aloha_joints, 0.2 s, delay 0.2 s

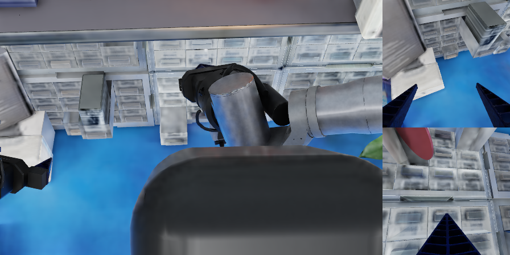R joints -100 -43 98 -97 153 -56 14, 590 -26 231, 79 14 -60, -17 99 0, 0. L joints -2 28 24 -125 48 75 102, 432 317 182, 76 -23 -61, -27 -96 2, 103. Camera -24 21 944, 55 -2 -83, -4 -100 0
[-0.042, 0.497, 0.412, -2.188, 0.834, 1.305, 1.784, 1.00, -1.753, -0.751, 1.719, -1.695, 2.673, -0.974, 0.238, 0.00]

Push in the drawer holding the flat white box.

[-0.042, 0.497, 0.412, -2.188, 0.834, 1.305, 1.784, 1.00, -1.753, -0.752, 1.718, -1.692, 2.674, -0.975, 0.237, 0.00]
